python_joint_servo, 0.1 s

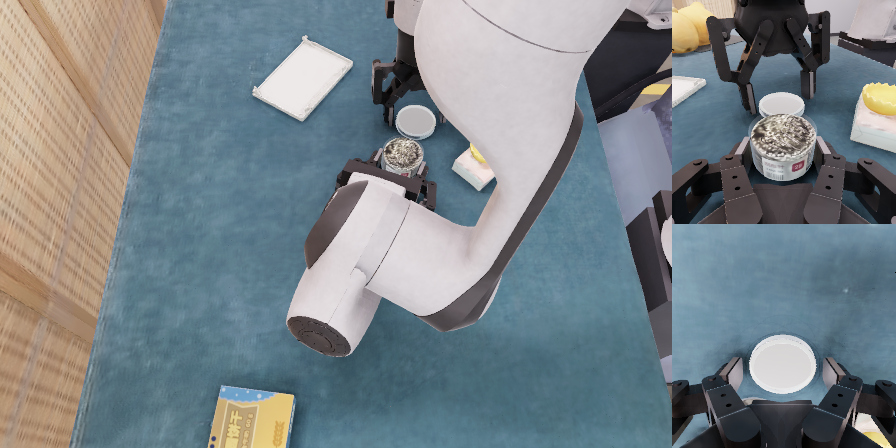R joints 3 27 29 -140 -4 167 70, 398 55 18, -4 20 -98, -99 -14 1, 73. L joints -2 43 14 -119 -63 95 122, 423 146 17, -27 -89 -37, -96 29 0, 53. Camera 484 579 665, 3 -46 -89, -100 -7 0
right.servo_j([0.050, 0.465, 0.501, -2.436, -0.077, 2.921, 1.221])
right.gripper.move(0.073)
left.servo_j([-0.037, 0.751, 0.251, -2.085, -1.102, 1.660, 2.131])
left.gripper.move(0.053)

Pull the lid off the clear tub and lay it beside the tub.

right.servo_j([0.045, 0.458, 0.507, -2.438, -0.074, 2.916, 1.220])
right.gripper.move(0.069)
left.gripper.move(0.013)
